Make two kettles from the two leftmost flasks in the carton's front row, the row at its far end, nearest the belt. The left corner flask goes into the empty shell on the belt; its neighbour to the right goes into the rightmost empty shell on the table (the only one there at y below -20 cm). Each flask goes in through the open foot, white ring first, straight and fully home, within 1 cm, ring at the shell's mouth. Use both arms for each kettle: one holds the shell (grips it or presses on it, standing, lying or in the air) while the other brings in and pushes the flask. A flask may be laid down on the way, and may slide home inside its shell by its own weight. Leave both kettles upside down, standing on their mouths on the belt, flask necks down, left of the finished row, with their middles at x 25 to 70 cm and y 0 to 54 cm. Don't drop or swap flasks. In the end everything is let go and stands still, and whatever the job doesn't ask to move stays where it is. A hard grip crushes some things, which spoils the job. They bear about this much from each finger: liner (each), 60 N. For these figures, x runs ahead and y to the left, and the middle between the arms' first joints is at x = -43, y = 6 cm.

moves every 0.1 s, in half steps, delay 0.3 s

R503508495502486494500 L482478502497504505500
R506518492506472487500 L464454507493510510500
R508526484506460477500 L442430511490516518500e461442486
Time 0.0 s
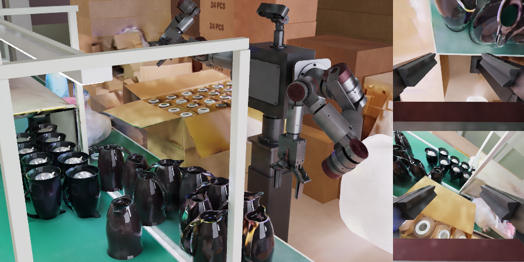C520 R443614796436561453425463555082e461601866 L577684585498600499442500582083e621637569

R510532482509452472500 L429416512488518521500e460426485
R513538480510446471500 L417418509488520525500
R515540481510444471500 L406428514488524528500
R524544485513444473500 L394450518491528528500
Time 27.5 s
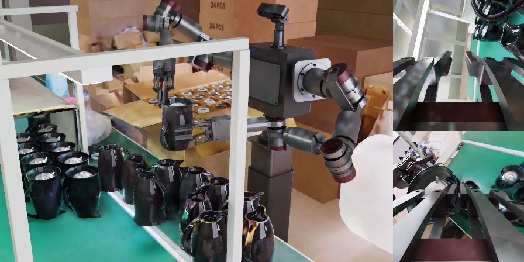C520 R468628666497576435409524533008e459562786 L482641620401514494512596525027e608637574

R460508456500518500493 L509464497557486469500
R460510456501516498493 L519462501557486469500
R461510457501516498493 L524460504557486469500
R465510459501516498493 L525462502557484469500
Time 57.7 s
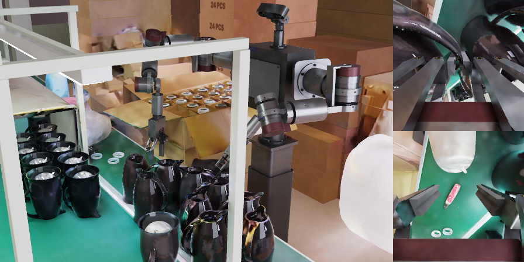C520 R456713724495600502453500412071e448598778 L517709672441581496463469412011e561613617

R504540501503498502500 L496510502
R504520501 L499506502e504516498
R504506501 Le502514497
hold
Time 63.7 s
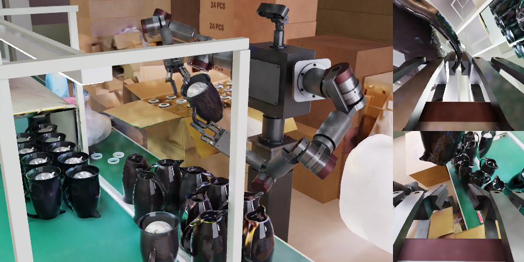C520 R487631726526576441404511473041e448580837 L498647672419456539442570458008e589645592

R526452498504514491495 L503500507459468528493
R526454498504514491500 L502498504456466526493
R521462497503512492500 L503498502465472520493
R517468500502508494500 L503498502472478517493
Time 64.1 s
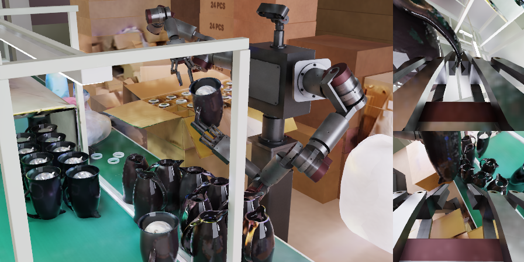C520 R492621725525576440403520485036e449575835 L499648673425444535437544436008e587653602

R509484501 L503498502486490510493
R503496499e508490503
Re507492504
hold
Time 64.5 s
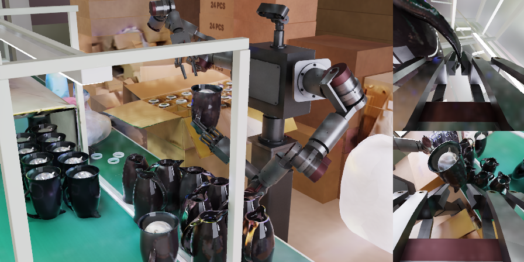C520 R496614725525576440404526493035e451570833 L499647674426443535447517417008e587653604

hold
hold
hold
hold
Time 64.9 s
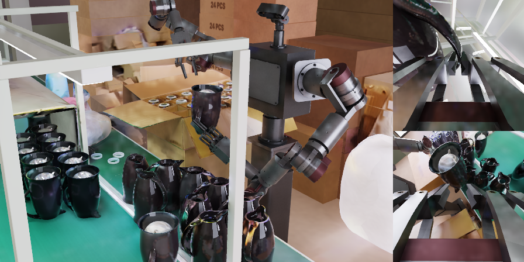C520 R496614725525576440404526493035e452569833 L499647674426442535447516417008e586653604

R501498477
R502498453501500503500
R505498428
R505498414501500506500
R507504411501500506500
R508506409501500506500
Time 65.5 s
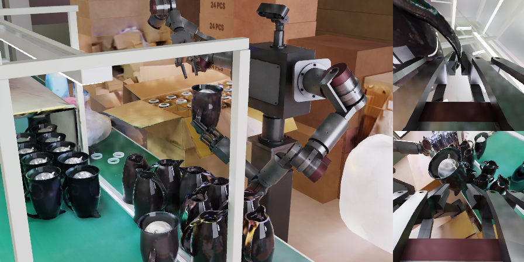C520 R496613719524576439403525493035e452567827 L499647674427442535447516417008e586653604

R507514422
R506522437502498504500
R505530457
R506534473
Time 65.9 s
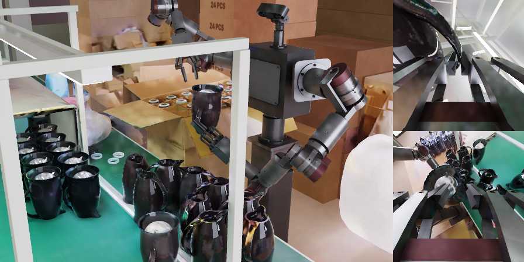C520 R497613701521577439403522494035e453562811 L499647674427442535447516417008e586653604

R505532486500500500485
R506530492500500500485
R505522496500500500483
R506516499500500500491
